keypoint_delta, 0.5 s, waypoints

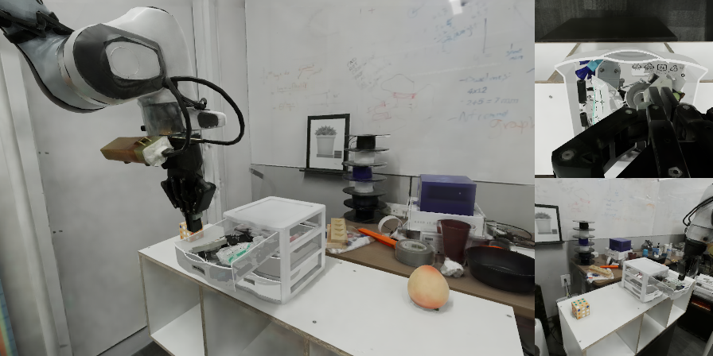R -143 168 468, 7 99 9, -79 0 61, 8. Camera 366, -1 18 98, 100 3 0

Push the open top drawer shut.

R457545405527487546539487537
